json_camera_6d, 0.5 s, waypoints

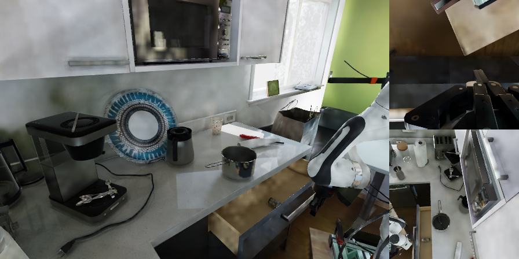R 513 359 861, -7 91 41, -79 19 -58, 0. Camera 561, 0 -93 -36
{"arm": {"position": [0.513, 0.359, 0.861], "rotation": [0.603, 0.366, -0.709, -0.794, 0.192, -0.576], "gripper": 0.000}}

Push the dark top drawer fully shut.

{"arm": {"position": [0.505, 0.353, 0.898], "rotation": [0.608, 0.355, -0.710, -0.792, 0.220, -0.569], "gripper": 0.000}}
